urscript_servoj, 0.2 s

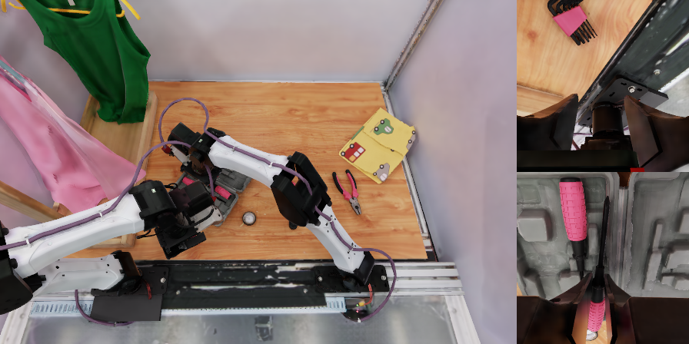R joints 55 135 117 -54 0 -4, 283 106 47, 16 26 -95, 86 -51 1, 15. L joints -58 70 49 -69 0 4, 81 181 97, 0 -1 -100, -88 -48 0, 54. Camera -101 -30 844, 47 -2 -88, -1 -100 2
servoj([0.9667, 2.3497, 2.0401, -0.9458, -0.0079, -0.0702]) # right
rq_move(213) # right
servoj([-1.0069, 1.2139, 0.8636, -1.2008, -0.0026, 0.0733]) # left
rq_move(100) # left

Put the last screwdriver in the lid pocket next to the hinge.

servoj([0.9653, 2.3521, 2.0425, -0.9457, -0.0121, -0.0832]) # right
rq_move(255) # right
rq_move(98) # left
